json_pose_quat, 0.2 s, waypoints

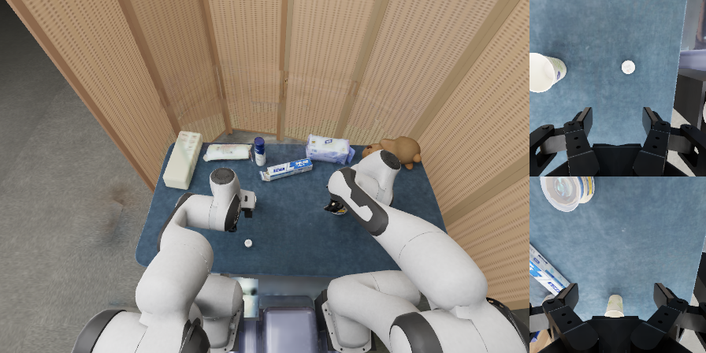R 352 -181 265, 13 35 -93, -97 22 -5, 85. L 288 180 203, 0 1 -100, -100 2 0, 57. Camera -128 38 1174, 54 2 -84, 0 -100 -2
{"right": {"position": [0.352, -0.181, 0.265], "rotation": [0.165, -0.618, 0.763, 0.098], "gripper": 0.085}, "left": {"position": [0.288, 0.180, 0.203], "rotation": [0.007, -0.702, 0.713, 0.004], "gripper": 0.057}}

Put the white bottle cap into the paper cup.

{"right": {"position": [0.359, -0.153, 0.237], "rotation": [0.219, -0.586, 0.768, 0.138]}, "left": {"position": [0.273, 0.157, 0.152], "rotation": [-0.002, -0.708, 0.707, 0.002], "gripper": 0.056}}
